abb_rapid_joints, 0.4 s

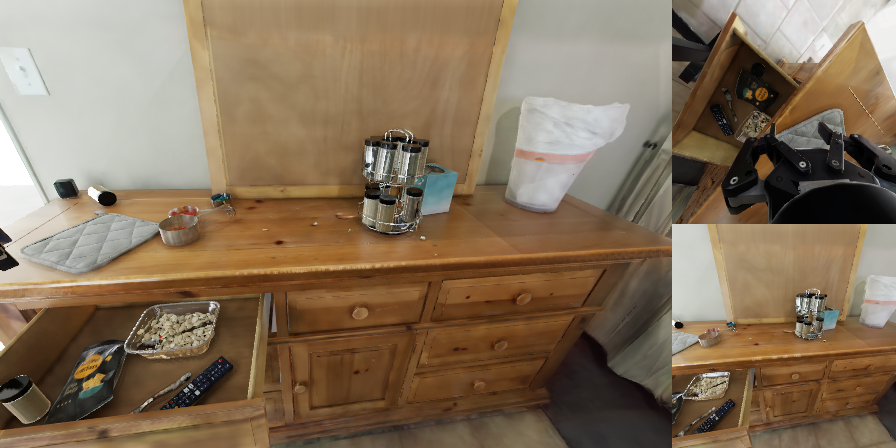R joints 29 6 3 -141 -16 157 84, 448 276 65, 22 2 -98, 59 80 15, 77. Camera 98 -328 369, 88 5 -48, 8 -100 5
MoveAbsJ [28.6,5.5,3.5,-141.4,-16.0,156.5,84.3], vmax, fine, tool0;
g_MoveTo 76.7;

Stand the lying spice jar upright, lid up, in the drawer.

MoveAbsJ [25.5,12.1,4.3,-133.3,-16.1,162.2,66.4], vmax, fine, tool0;
g_MoveTo 76.2;
